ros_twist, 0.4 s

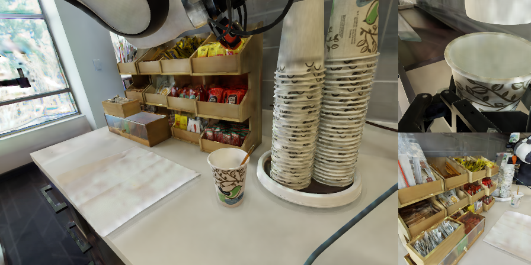R 638 -394 470, 52 -81 26, 84 54 0, 73. Camera 213 -511 335, 66 64 -39, 66 -74 -11

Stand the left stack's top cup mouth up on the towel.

twist: {linear: {x: -0.036, y: 0.057, z: 0.000}, angular: {x: -0.14, y: 0.24, z: -0.02}}
gripper: {position: 0.074}
